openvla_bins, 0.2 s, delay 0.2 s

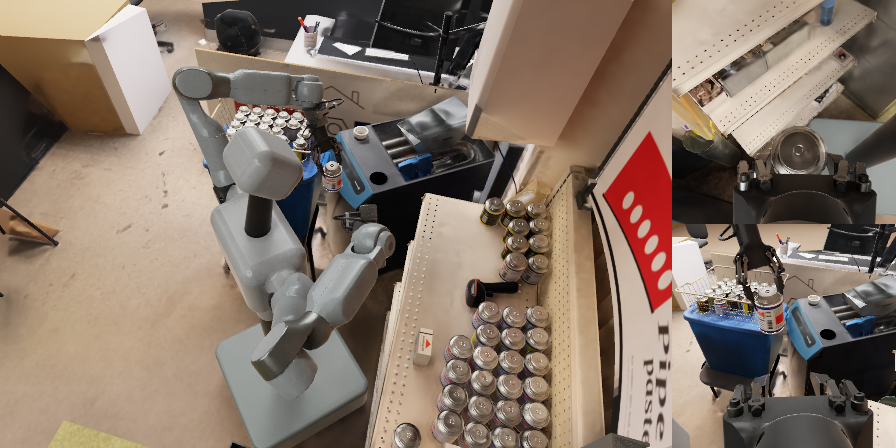R 57 -26 1370, -12 -24 96, 99 -10 10, 52. L -14 -182 1558, 28 84 47, -83 46 -32, 66. Camera 1267, 0 -60 -80

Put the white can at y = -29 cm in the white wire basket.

142 159 106 130 136 139 148 118 101 154 127 107 93 70
